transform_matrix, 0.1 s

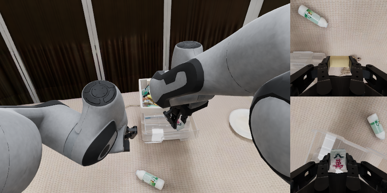R 461 -176 182, -1 1 -100, -39 92 1, 31. L 387 49 211, 34 -1 -94, 3 100 0, 39. Camera -59 -19 799, 74 -5 -67, -9 -100 -3
right matrix: -0.921 -0.389 -0.009 0.461 -0.389 0.921 0.011 -0.176 0.004 0.013 -1.000 0.182; gripper: 0.031
left matrix: -0.940 0.027 0.341 0.387 0.025 1.000 -0.010 0.049 -0.341 -0.001 -0.940 0.211; gripper: 0.039

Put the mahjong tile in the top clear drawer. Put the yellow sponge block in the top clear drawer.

right matrix: -0.921 -0.390 -0.004 0.461 -0.390 0.921 0.007 -0.177 0.001 0.008 -1.000 0.161; gripper: 0.000
left matrix: -0.940 0.026 0.340 0.387 0.024 1.000 -0.010 0.049 -0.340 -0.002 -0.940 0.211; gripper: 0.000
